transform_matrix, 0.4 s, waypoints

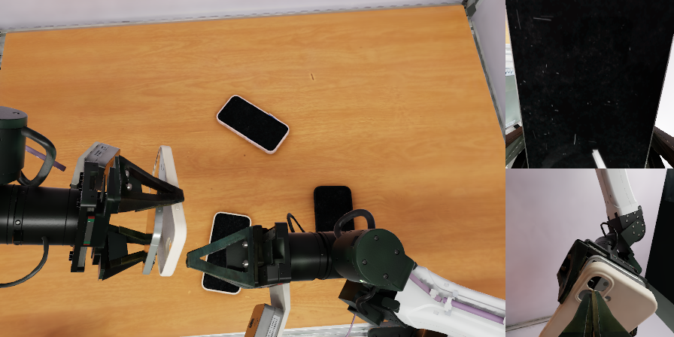R 130 51 345, 0 96 29, -3 -29 96, 0. L 171 89 365, -2 -90 -43, 50 -38 78, 76. Camera 58 -6 816, 35 -2 -94, -7 -100 -1
right matrix: -0.999 -0.032 0.000 0.130 0.009 -0.288 0.958 0.051 -0.030 0.957 0.288 0.345; gripper: 0.000
left matrix: 0.869 0.495 -0.015 0.171 0.203 -0.383 -0.901 0.089 -0.452 0.780 -0.433 0.365; gripper: 0.076

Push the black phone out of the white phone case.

right matrix: -0.962 0.018 0.273 0.160 0.261 -0.240 0.935 0.020 0.082 0.970 0.227 0.314; gripper: 0.079
left matrix: 0.866 0.473 0.163 0.201 0.350 -0.339 -0.873 0.076 -0.358 0.813 -0.459 0.330; gripper: 0.060
